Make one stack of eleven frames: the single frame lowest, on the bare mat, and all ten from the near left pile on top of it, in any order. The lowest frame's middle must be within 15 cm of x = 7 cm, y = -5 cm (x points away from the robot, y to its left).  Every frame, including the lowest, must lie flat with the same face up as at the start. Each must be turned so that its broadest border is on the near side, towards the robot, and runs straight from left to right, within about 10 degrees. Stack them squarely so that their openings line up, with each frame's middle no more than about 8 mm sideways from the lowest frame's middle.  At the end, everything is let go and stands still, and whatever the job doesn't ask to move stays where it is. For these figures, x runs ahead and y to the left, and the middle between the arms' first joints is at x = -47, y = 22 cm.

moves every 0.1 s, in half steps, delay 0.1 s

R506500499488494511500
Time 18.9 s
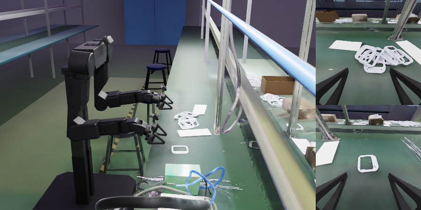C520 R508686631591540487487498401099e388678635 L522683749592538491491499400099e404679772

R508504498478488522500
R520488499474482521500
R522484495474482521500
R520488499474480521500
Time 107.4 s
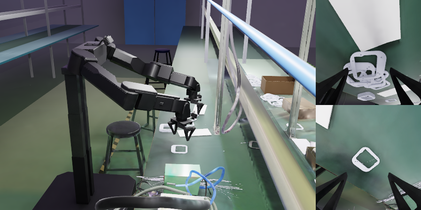C520 R527683629501600500563500422099e464605593 L554696750495599486581496441099e492622771

L501502498510500499500
L499508497522500500500
L496512492526502500500
L497510493528502502500
L503508507519502500500
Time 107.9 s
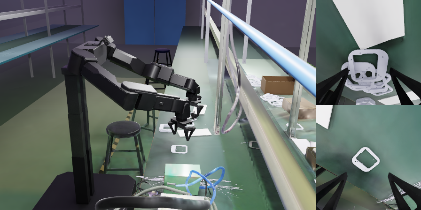C520 R527683629501600500563500422099e464605593 L553699748494600498581503441099e493622766

L504508512509500501500
L506500520
L505498522506498499500
L502498518506498499479
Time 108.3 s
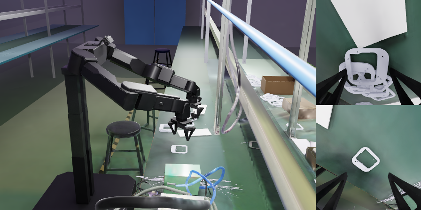C520 R527683629501600500563500422099e464605593 L553700746494600501580506441100e494622761

L502498518506498499479
L503498514504500498490
L503498514503500499494
L503498514503500499494
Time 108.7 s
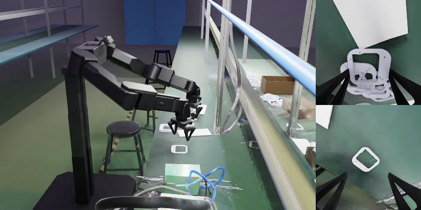C520 R527683629501600500563500422099e464605593 L553700747494600503581507441086e494622761

L503500514503500499494
L502500511503500499504
L502498511
L502498511
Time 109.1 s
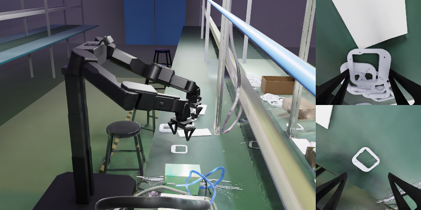C520 R527683629501600500563500422099e464605593 L553700747494600503580507441086e494622761

L501500510
hold
L501498496
L501498496
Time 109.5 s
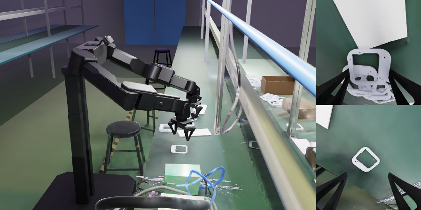C520 R527683629501600500563500422099e464605593 L553700749494600504581507441086e494621762

L501498496
L501498496
L501498496
L501498496
L501498496
L502498497
hold
L501490496
L501482496
L504462498
L506442502
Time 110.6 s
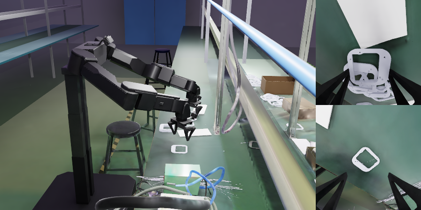C520 R527683629501600500563500422099e464605593 L552698749492600504581508442086e494621763

L511456502498536496500
L511480498497568498500
L497502505502588501500
L495504504499600502500
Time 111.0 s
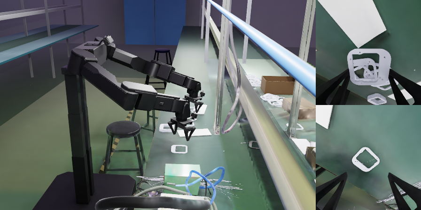C520 R527683629501600500563500422099e464605593 L554692748494600503559506419086e494617771

L495500504498602503500
L497496505498600503500
L499494504498598503500
L498498506498598503500
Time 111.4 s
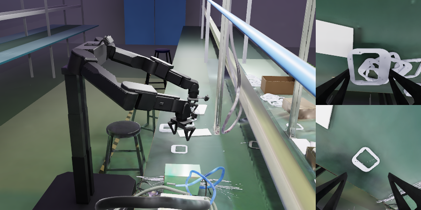C520 R527683629501600500563500422099e464605593 L554692748495600503484502401086e493614780

L482488491496568502500
L468478479497536501500
L454478458493536500500
L448482437491540499500
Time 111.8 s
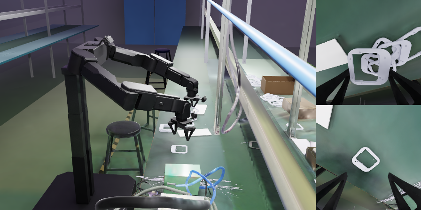C520 R527683629501600500563500422099e464605593 L550689745495600502443499418086e492610784

L445488430491542499500
L445490438491540499500
L448494444492538497500
L447496446494538498500
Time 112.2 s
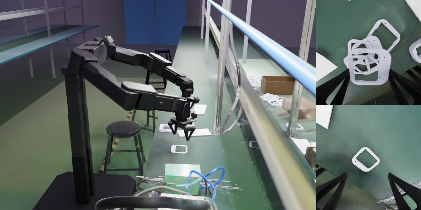C520 R527683629501600500563500422099e464605593 L540687733496600498423496436086e491609786

L444498444494538498500e506488494
L445500442492538497500e507488490
L445498442495540497500
L445500438493540496500
